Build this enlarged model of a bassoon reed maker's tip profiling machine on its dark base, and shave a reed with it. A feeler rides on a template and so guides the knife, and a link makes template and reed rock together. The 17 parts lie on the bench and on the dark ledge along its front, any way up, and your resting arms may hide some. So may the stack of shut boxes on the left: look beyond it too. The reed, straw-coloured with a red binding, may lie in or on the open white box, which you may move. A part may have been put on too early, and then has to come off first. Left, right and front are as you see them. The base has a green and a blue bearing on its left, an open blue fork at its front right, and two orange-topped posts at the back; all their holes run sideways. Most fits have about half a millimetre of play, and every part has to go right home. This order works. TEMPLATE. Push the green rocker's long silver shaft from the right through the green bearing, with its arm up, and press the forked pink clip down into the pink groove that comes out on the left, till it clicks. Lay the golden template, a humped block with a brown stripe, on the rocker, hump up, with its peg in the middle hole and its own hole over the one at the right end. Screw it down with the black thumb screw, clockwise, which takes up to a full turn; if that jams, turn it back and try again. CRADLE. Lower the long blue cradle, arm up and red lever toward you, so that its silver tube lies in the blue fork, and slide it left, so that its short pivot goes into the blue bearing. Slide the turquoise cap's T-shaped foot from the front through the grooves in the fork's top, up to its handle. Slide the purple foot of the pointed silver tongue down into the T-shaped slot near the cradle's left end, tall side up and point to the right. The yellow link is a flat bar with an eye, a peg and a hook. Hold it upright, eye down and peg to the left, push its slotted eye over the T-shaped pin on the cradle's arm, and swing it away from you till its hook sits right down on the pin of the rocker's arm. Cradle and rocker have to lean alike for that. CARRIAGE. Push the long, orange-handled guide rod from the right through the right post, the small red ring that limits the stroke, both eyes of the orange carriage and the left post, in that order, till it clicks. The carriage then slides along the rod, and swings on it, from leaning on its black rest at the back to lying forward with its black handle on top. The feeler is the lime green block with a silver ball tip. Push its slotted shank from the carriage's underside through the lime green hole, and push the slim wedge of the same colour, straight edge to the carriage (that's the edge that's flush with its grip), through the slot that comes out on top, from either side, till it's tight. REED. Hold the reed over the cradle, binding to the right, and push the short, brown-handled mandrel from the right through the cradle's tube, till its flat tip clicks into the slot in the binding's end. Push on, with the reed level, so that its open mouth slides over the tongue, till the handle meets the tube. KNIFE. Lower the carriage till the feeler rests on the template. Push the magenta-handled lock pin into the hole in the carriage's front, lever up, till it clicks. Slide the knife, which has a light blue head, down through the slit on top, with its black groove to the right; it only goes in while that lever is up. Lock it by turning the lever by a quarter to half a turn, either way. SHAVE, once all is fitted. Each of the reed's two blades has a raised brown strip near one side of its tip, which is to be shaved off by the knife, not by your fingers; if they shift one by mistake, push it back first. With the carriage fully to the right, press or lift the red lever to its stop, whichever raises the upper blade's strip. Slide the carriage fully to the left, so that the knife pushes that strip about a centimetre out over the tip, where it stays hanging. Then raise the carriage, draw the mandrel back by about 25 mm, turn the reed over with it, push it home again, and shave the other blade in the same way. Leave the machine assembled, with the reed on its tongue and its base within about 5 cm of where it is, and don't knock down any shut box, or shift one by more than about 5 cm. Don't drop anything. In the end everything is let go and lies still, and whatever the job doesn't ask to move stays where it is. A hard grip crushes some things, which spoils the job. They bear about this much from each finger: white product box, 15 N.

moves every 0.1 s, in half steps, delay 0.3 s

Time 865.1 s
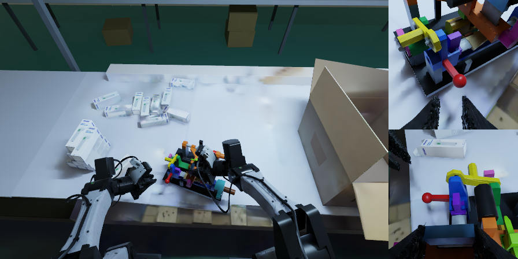C551 R495678344415547524535516592041 L459681334568558545560493420022

R500512498
R500512498
R500514498
R502516500
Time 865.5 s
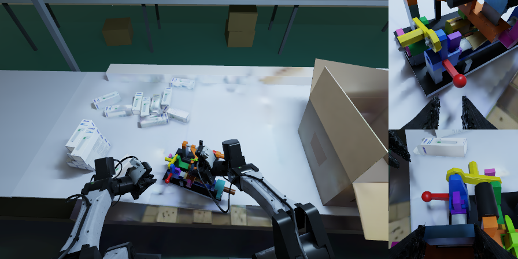C551 R495679344415547523534516592041 L459681334568558545560493420022

R502516500
R500512500
R500510500
R502508500
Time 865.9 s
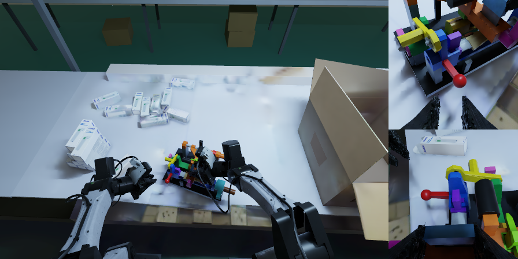C551 R495680344415547523534516592041 L459681334568558545560493420022

R502506500
R502506500
R500506498
R500504500
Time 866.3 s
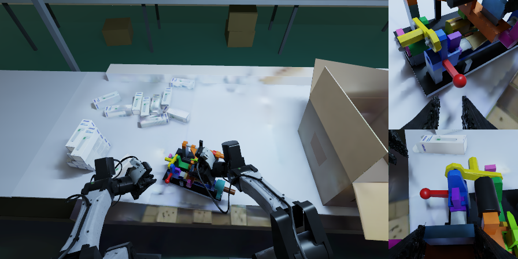C551 R495681344415547523534517592041 L459681334568558545560493420022

hold
hold
hold
R500504500
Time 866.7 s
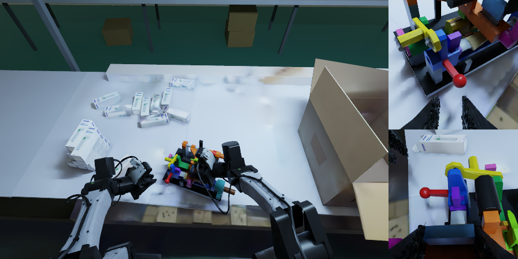C551 R495682343415547523534516592041 L459681334568558545560493420022

R500508500
R500512500
R500514500
R500516500
R500514500498502498490
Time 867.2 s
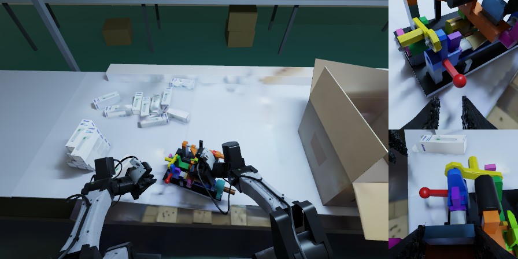C551 R495682344415547524534516593041 L459681334568558545560493420022

R500514498
R502514498496502496490
R502514498496502496490
R502512500496502496490
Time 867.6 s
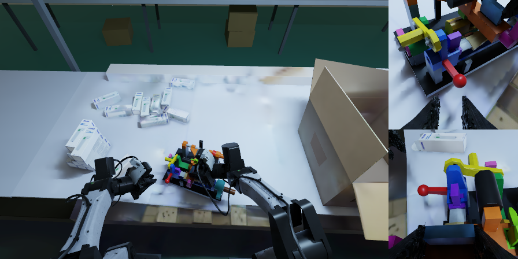C551 R495683344415547524534515593041 L459681334568558545560493420022

R502510498496502496490
R502510500496502496490
R502510498496502496490
R502510498
R502510498
R502510498
R502510500
R502510500
R502508498
R502508498
R502508498
R502508498
R500506500
R500506500
R502506500
R502506500
R502504500
R502506500
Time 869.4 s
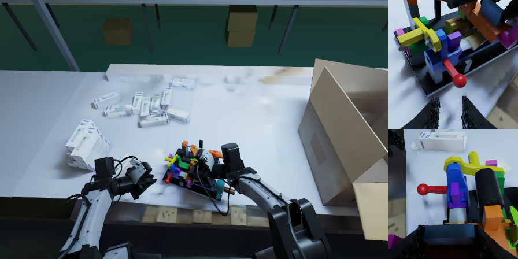C551 R495684343415547524534515593041 L459681334568558545560493420022

R502504500
R502504500
R502504500
R502504500498500500514
R502504500498500500507
R502504500498500500505
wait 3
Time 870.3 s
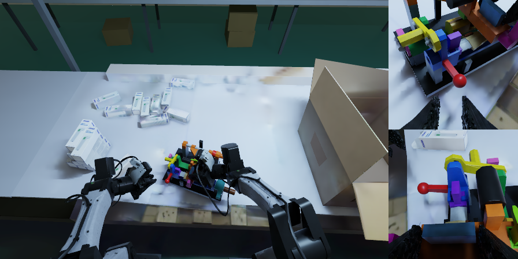C551 R495685343415548523534516593049 L459681334568558545560493420022

hold
R504496498
R506492496
R508488494
R510484492
R513478489498500500505
R519472487498500500505
R527458487498500502505
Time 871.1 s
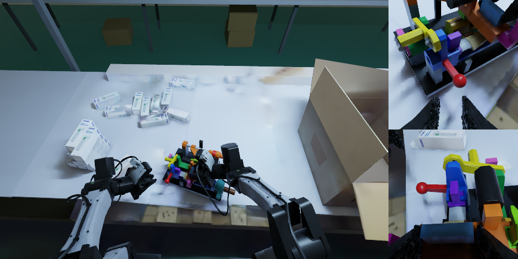C551 R495685344415548523534515593047 L459681334568558545560493420022

R531446486
R531428486
R529410487508498506500
R514406495518494507500
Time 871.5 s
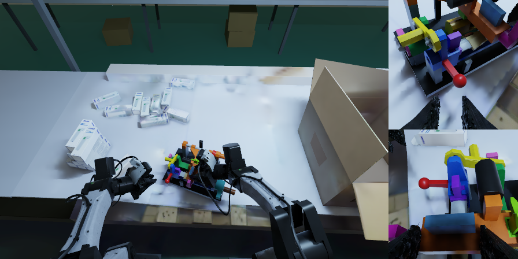C551 R497684342417550522535518592052 L459681334568558545560493420022

R500402506529492511500
R492416508531492513500
R491424512529492513500
R491422514531492515500
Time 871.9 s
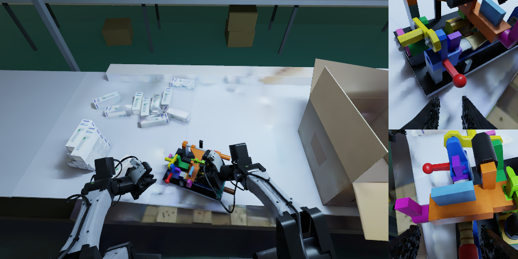C551 R503684339419556519539527588053 L459681334568558545560493420022

R489422517533492514500
R489426517531494515500
R489442513523494513500
R490464508514494509500
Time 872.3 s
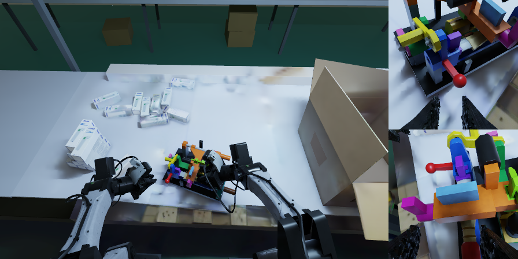C551 R503682338419556519539526589053 L459681334568558545560493420022

R494486506506496506500
R496496502
R498502502
R500506502
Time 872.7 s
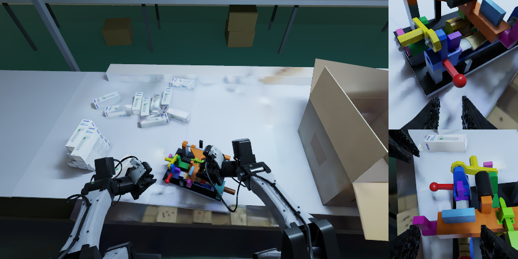C551 R502674340416549523535518592053 L459681334568558545560493420022

R500506500
R502506500
R502506500
R502508500
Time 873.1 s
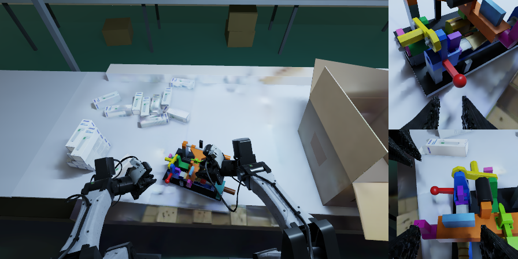C551 R502673340415548523534516593053 L459681334568558545560493420022

R500506500
R500506500
R500506500
R516486497 L488478493
R532466492 L475458485498500500500
R554462491492514496500 L483450487484500503500
R565468485486526495500 L505454488472502505500
R567484477482534493500 L525478485456500508494
R567496479480542491500 L533502480446496511494
R565516485476548491500 L531514482441488517494
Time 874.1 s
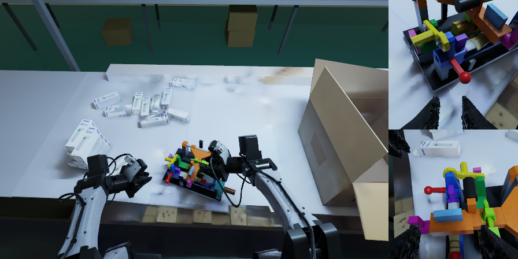C551 R508669342417549527539517591053 L456675334566559546562492422022

R567534485472552491500 L527516487443482521500
R567544487470554493500 L526514491445478527495
R570542489472556495500 L526512491449474531500
R570538489476556497500 L526512493454470534500
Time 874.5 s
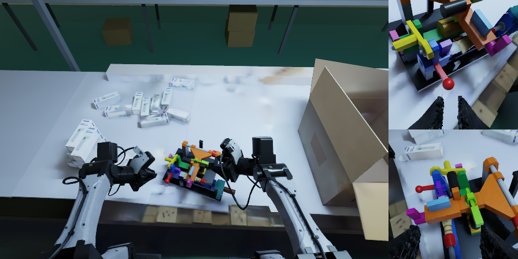C551 R517664341423551540555519581053 L462672334564570532560480423014

R570536491478558497500 L528510495458468538500
R570534491482558499500 L528508495462464542500
R572532494484558499500 L530506497468462546500
R572528494488558501500 L532502496476458547489
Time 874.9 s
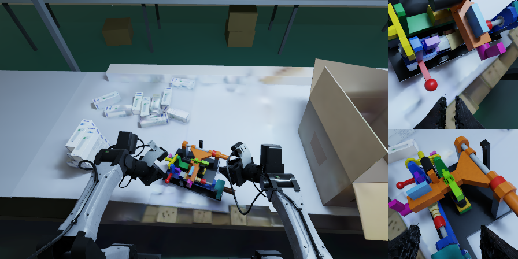C551 R527668340435557551573527563053 L470672334553583519567472432010

R568524497490554500500 L530500497484456547489
R552520497494542500500 L510502498490462539500
R540516500496534498500 L502500500496464534500
R532516500498526498500 L500500500500468532500
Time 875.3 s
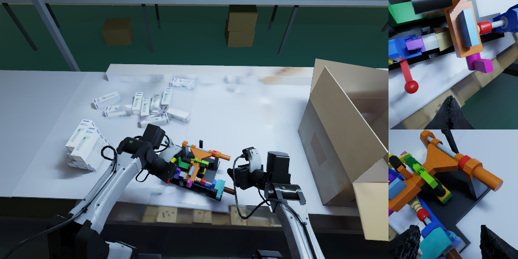C551 R536671338448560561585532541053 L480672333536593511579477443000

R530516499498524498500 L506498504503472530500
R528514499500522498500 L508496502505476526500
R524512499500518498500 L498498506505478522500
R520510499502516496500 L494502506505482520500
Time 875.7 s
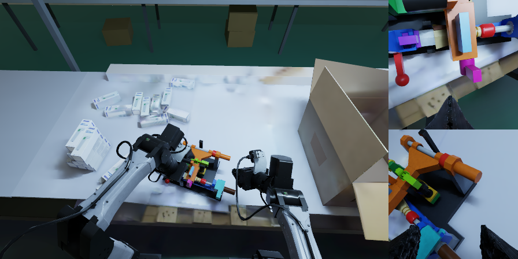C551 R540672338456562565590534529053 L485672332522597512587486454000

R518510499502512496500 L494508506505484518500
R516510499502510496500 L498510506507486518500
R514510499502510496500 L500512506507488518500
R512510499502510496500 L496510506507490516500
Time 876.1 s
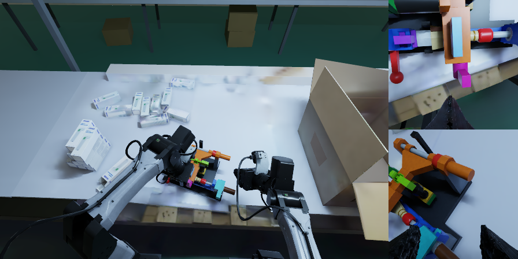C551 R542673337458562567591535524053 L488672331515598514591492460000

R510506500502508496500 L492508508507492514500
R506502502 L488506509505492512500
R504500502 L488506509505494512500
L488506509504496510500
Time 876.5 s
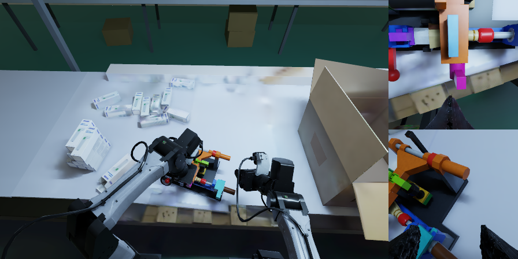C551 R543674337461562568592534522053 L490673331511598515593495463000

L488506509504496510500
L490504506502498508500
L494504504502498506500
L496502502
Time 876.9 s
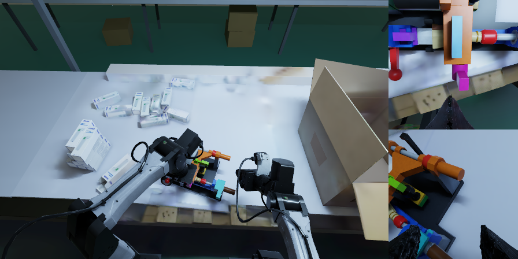C551 R544674337463562569592532520053 L489673331509598516593497464000

hold
hold
L500512498
L502522500
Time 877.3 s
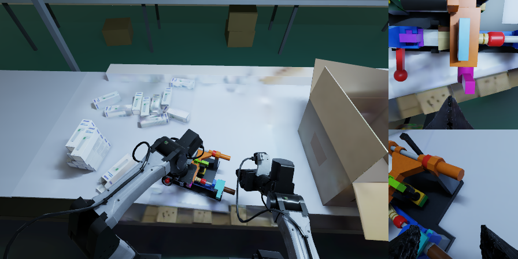C551 R544674337463562569593532520053 L488674332506598518594501465000

L500534498
L502538502
L508532504
L514524505506500496500
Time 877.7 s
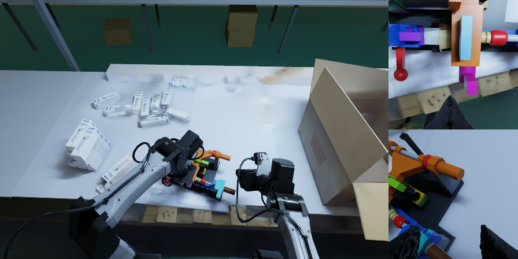C551 R544674337463562569593532520053 L488675331505598517594501465000

L524514503506500496500
L528508499504500496500
L530506497
L530508497
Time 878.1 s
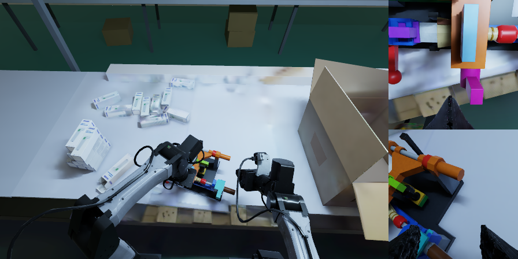C551 R544674337463562569593532520053 L488680331504599516594502465000

L530508499
L530508501
L528510503504498496500
L526514503504498496500
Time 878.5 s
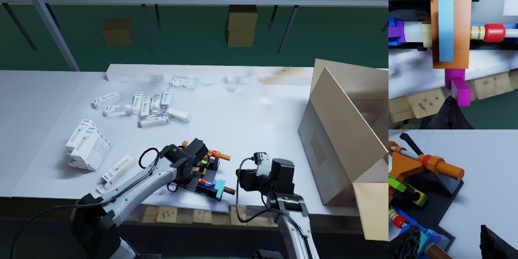C551 R544674337463562569593532520053 L492682329504599516593502464000

L524518503504498496500
L524522501
L520528499
L520530499
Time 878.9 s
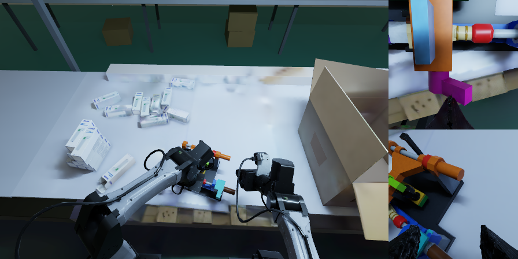C551 R544674337463562569593532520053 L495683328504599516593502464000

L512524501
L510522502
L508522502
L508524502
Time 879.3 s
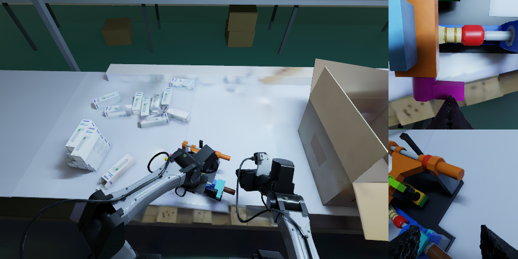C551 R544674337463562569593532520053 L498686327505598517594502465000

L506524502
L502526504
L498526504
L500520504
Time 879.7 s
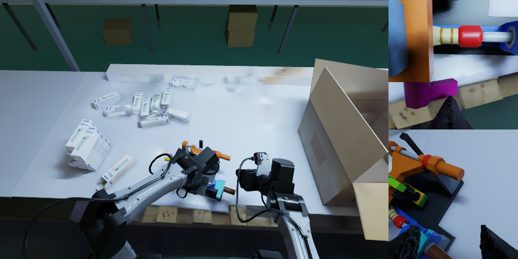C551 R544674337463562569593532520053 L499688327505598517594502465000

L500514506
L502508506
L500508504
L500510504
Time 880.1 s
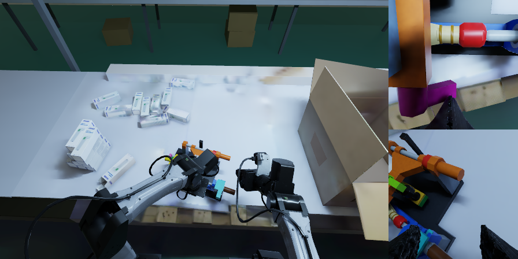C551 R544674337463562569593532520053 L499691327505598517594502465000

L500510504
L500508502
L500504502
hold
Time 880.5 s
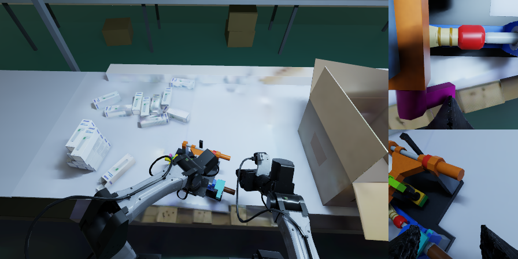C551 R544674337463562569593532520053 L499691327505598517594501465000

L502494500
L504488498
L504472498
L504454498
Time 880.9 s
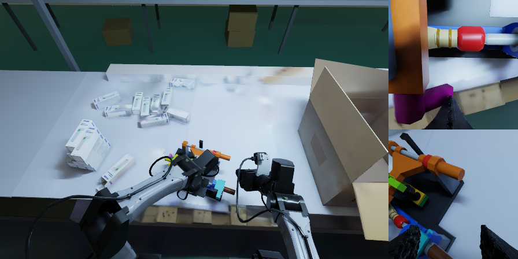C551 R544674337463562569592532520053 L499691327505598518594501465000

L504434502
L502426498
L496428492
L491432488
L489452485496500504500
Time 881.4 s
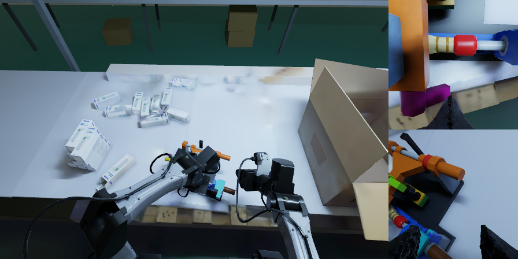C551 R544674337463562569592532520053 L501686329507598519594500465000

L489470485496500504500
L489486485494500506500
L493486488
L496484490
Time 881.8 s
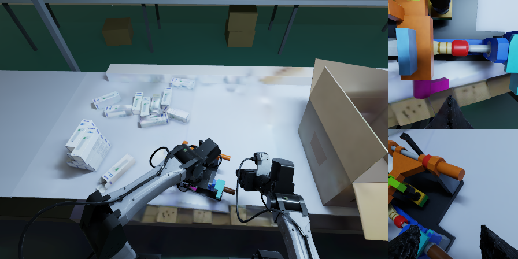C551 R544674337463562569592532520053 L501678329508598520594500465000

L498486494
L498492496
L500496498
hold
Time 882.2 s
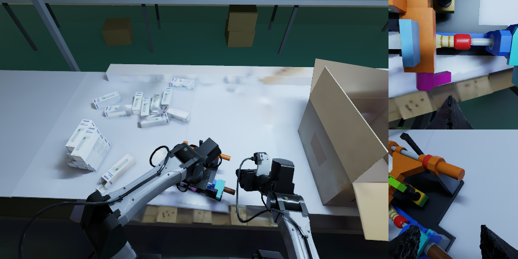C551 R544674337463562569592532520053 L500677328506598518594501465000

hold
hold
hold
L500472500502500498514
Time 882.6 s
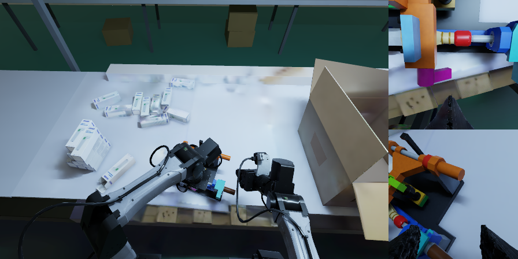C551 R544674337463562569592532520053 L500676327505598518594501465000

L500444498502500498506
L472444507502500498514
L441466513500500500509
L416492512496502504508
L404504511498504500519
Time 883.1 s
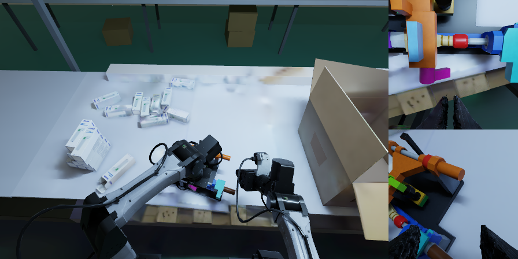C551 R544674337463562569592532520053 L501670328507598520594500465008

L408514504502508498519
L416526502502510496510
L450518504504512492500
L460522510508512490513
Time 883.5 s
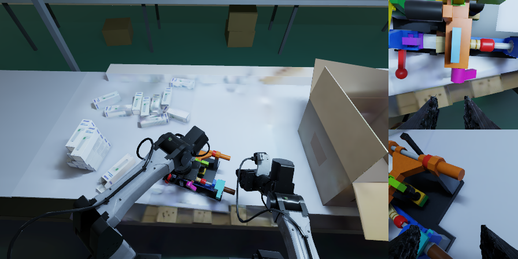C551 R544674337463562569592532520053 L489669332504598520595503469030

L466526510509512488513
L460528506509510488507
L466522508509510488500
L482514509509512488500
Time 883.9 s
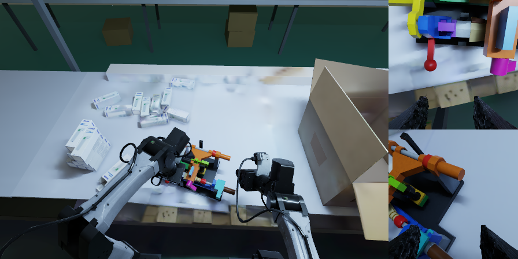C551 R544674337463562569592532520053 L477674332502598519595504469044

L494516510510512490500
L502518510508510490500
L504518508508508490500
L504516508508506490500
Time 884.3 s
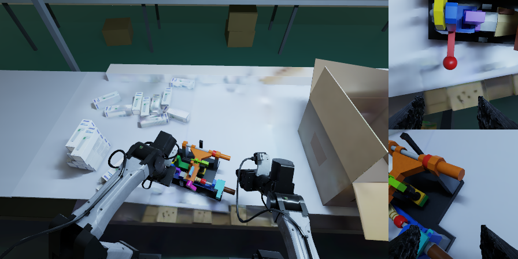C551 R544674337463562569592532520053 L469678333502598520595504468047

L504516508508506490500
L504514506508506490500
L504514506508506490500
L506510506508506490500
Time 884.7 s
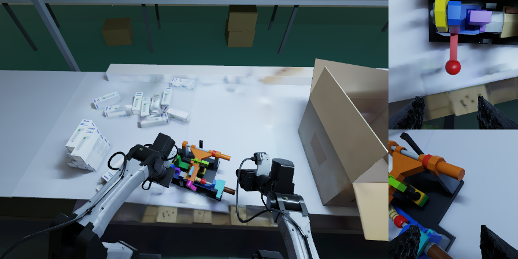C551 R544674337463562569592532520053 L469681334503598520594504467047

L506504504505504488500
L506498504505504488500
L506498502506504490500
L508498500506506490500
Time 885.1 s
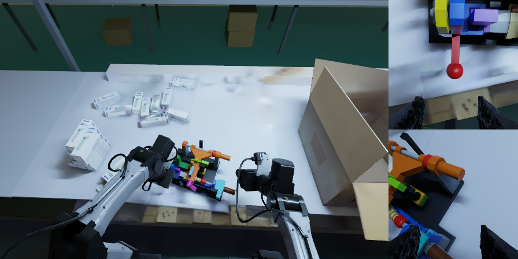C551 R544674337463562569592532520053 L468684334503598521594505466047

L508498500506506490500
L506498500504504492500
L504498502504502494500
L504500502
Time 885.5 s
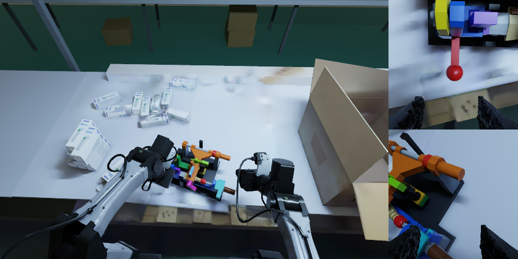C551 R544674337463562569592532520053 L468684334505598522594503466047

hold
hold
hold
hold
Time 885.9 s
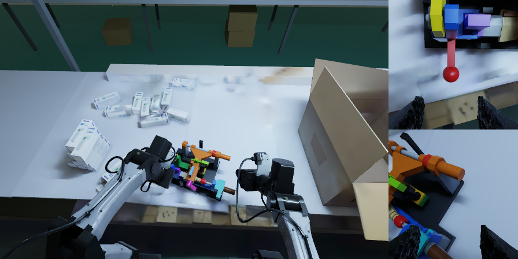C551 R544674337463562569592532520053 L469683334508597523594501465047

L500522506500500502491
L502538510500500500491
L503542512500500500494
L505540516
L507536520
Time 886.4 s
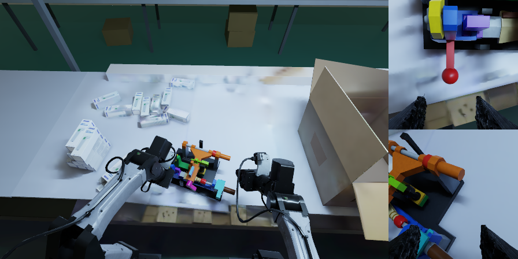C551 R544674337463562569592532520053 L469685334509597524593500464042

L507538518
L505538514
L505536512
L504532510
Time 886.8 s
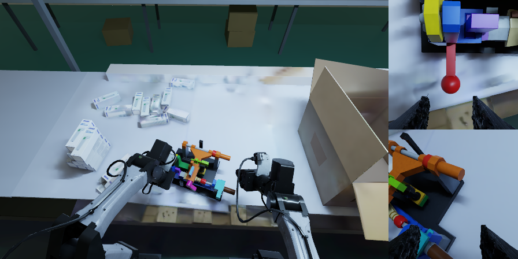C551 R544674337463562569592532520053 L469689335509596525594500465039

L504532510
L502534508
L502530506
L502526506
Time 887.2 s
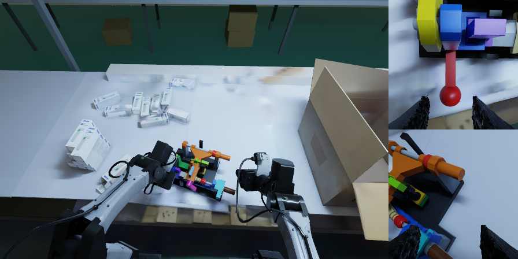C551 R544674337463562569592532520053 L470692337510596526593500465039

L500520504
L500518502494498502500
L500518500494500504500
L500518500494500504500
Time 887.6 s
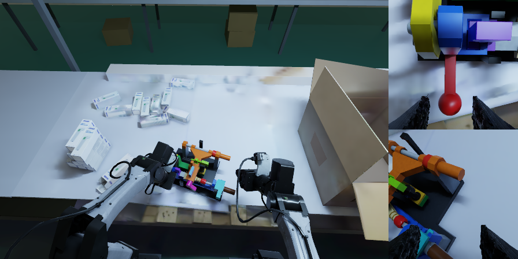C551 R544674337463562569592532520053 L470694338510596526593500464039

L500516500
L500508502
hold
hold
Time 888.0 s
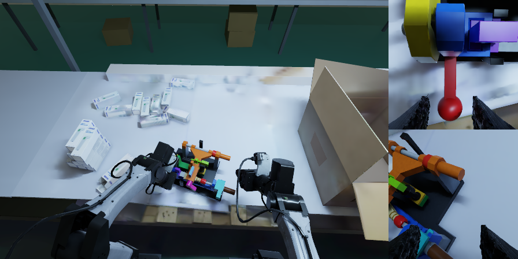C551 R544674337463562569592532520053 L470696338509597524593500465039

L500500500500500500461
L500498500500500500461
L500498500500500500482
L502498500500500500482
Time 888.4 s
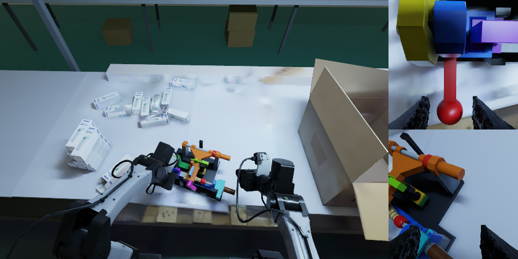C551 R544674337463562569592532520053 L470696338509597524593500465029

L502498500500500500482
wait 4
L500502500506498498490
L498506500512498495490
L498512500520498493490
L498516500524498491490
L498518500526498491490
L496520500526498491490
